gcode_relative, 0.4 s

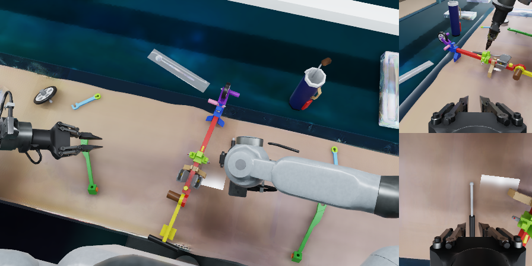R 378 -74 52, 25 4 -97, -14 99 0, 27. L 308 293 171, 29 -74 -61, -93 -37 1, 23. Camera 136 -28 1060, 28 7 -96, 24 -97 0

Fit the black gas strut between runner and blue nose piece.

T1 G91 G1 X0.0 Y-0.7 Z-1.6
T2 G91 G1 X0.0 Y0.0 Z0.0 A0.0 B0.0 C0.0 S22.6
